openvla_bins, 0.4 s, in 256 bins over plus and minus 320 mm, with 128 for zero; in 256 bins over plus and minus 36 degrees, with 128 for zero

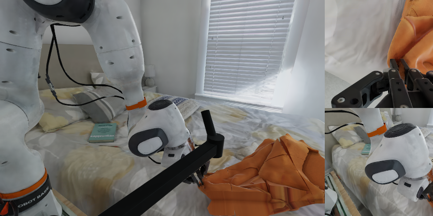R 135 270 632, 41 82 40, 88 -48 7, 11. Camera 585, 0 -95 -32

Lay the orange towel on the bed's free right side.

128 128 128 128 128 128 1
